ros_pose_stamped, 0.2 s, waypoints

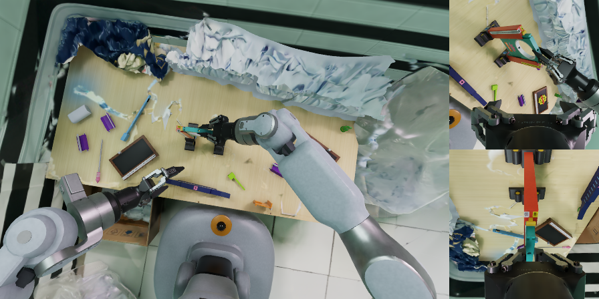R 566 120 250, 0 72 -69, -100 0 0, 14. L 417 145 374, 38 -53 -76, 60 -48 64, 102. Camera 473 15 987, 6 2 -100, 15 -99 -1
right_pose: {position: {x: 0.5660, y: 0.1197, z: 0.2503}, orientation: {x: -0.652, y: 0.649, z: 0.277, w: 0.277}}
right_gripper: {position: 0.0140}
left_pose: {position: {x: 0.4166, y: 0.1450, z: 0.3745}, orientation: {x: 0.856, y: 0.381, z: 0.069, w: 0.343}}
left_gripper: {position: 0.1015}

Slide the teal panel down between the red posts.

right_pose: {position: {x: 0.5649, y: 0.1200, z: 0.2363}, orientation: {x: -0.654, y: 0.648, z: 0.276, w: 0.276}}
right_gripper: {position: 0.0000}
left_pose: {position: {x: 0.4167, y: 0.1450, z: 0.3746}, orientation: {x: 0.856, y: 0.381, z: 0.069, w: 0.343}}
left_gripper: {position: 0.1018}
